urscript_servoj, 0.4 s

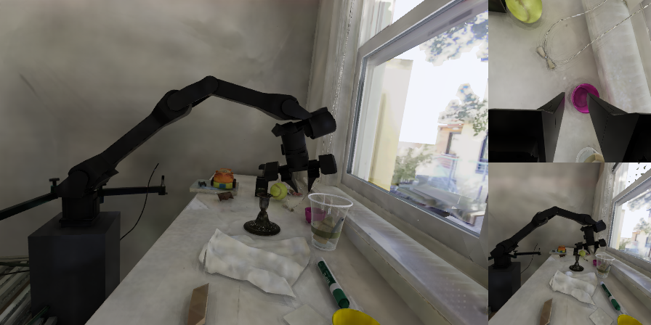R joints -8 137 127 -55 -19 -67, 562 -26 93, 42 28 -86, 83 -49 25, 28. Camera 217 -619 248, 27 95 -14, 96 -26 8
servoj([-0.1481, 2.3977, 2.2101, -0.9672, -0.3400, -1.1743])
rq_move(171)

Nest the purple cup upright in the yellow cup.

servoj([-0.1179, 2.4209, 2.1789, -0.8947, -0.2615, -0.9283])
rq_move(167)
